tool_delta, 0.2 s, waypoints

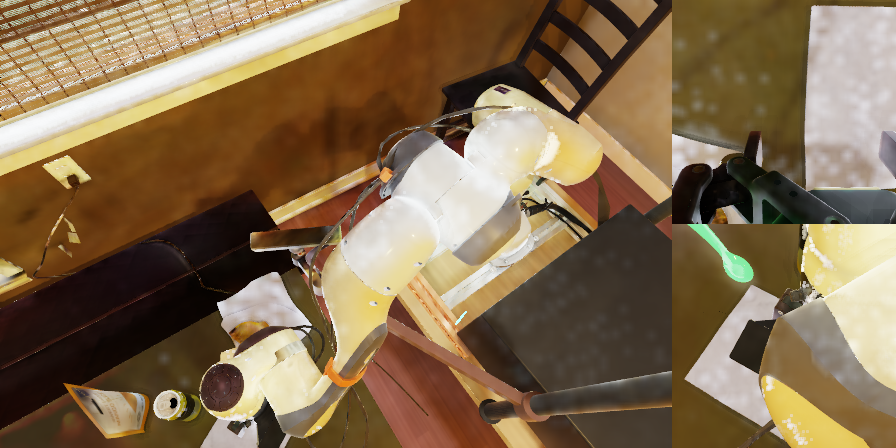R -169 993 59, 0 100 1, -49 1 -87, 83. Camera 1040, 0 89 45, 100 0 0

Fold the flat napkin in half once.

R502495498500500499500
